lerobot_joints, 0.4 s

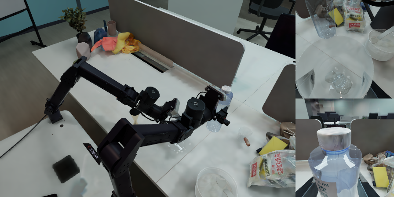R joints -1 86 53 32 1 0, 492 -318 274, 100 -3 -5, -3 -100 0, 55. L joints -56 127 100 0 -1 1, 364 -225 151, 51 -73 -45, -82 -57 0, 76. Camera -101 -564 838, 47 55 -69, 76 -65 0
{"right_j1.pos": -0.7, "right_j2.pos": 85.5, "right_j3.pos": 53.3, "right_j4.pos": 32.2, "right_j5.pos": 0.6, "right_j6.pos": -0.2, "right_grip.pos": 63, "left_j1.pos": -55.9, "left_j2.pos": 126.6, "left_j3.pos": 100.4, "left_j4.pos": 0.3, "left_j5.pos": -1.3, "left_j6.pos": 1.3, "left_grip.pos": 87}

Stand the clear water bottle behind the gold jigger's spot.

{"right_j1.pos": -0.7, "right_j2.pos": 85.5, "right_j3.pos": 53.3, "right_j4.pos": 32.3, "right_j5.pos": 0.6, "right_j6.pos": -0.2, "right_grip.pos": 17, "left_j1.pos": -56.0, "left_j2.pos": 126.4, "left_j3.pos": 99.6, "left_j4.pos": 1.2, "left_j5.pos": -1.3, "left_j6.pos": 1.3, "left_grip.pos": 100}
